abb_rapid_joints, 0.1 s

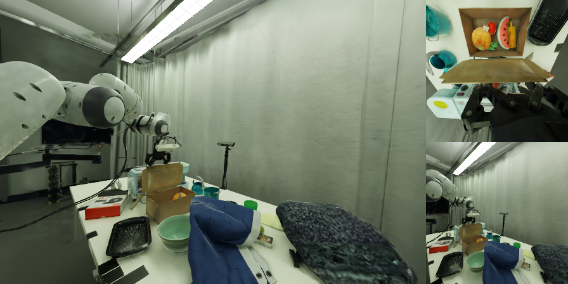R joints 28 40 12 -68 1 114 -53, 609 478 241, 0 19 -98, -100 0 0, 87. Camera 184 -391 456, 72 69 -4, 69 -72 3
MoveAbsJ [27.7,39.7,12.0,-67.6,0.7,113.7,-53.0], vmax, fine, tool0;
g_MoveTo 87.1;

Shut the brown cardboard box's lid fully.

MoveAbsJ [22.8,29.4,12.0,-84.5,2.6,119.5,-57.3], vmax, fine, tool0;
g_MoveTo 86.7;
